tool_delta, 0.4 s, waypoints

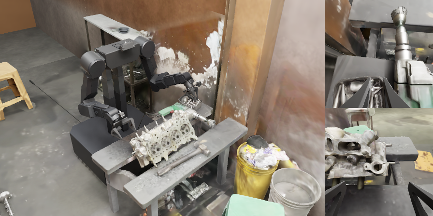R -200 1102 1338, 62 38 -69, -75 2 -66, 99. L 234 1108 1733, 45 77 -45, -69 -2 -73, 19. Camera 1219, 0 56 83, 100 0 0

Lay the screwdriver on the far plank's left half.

L444474476504483501501
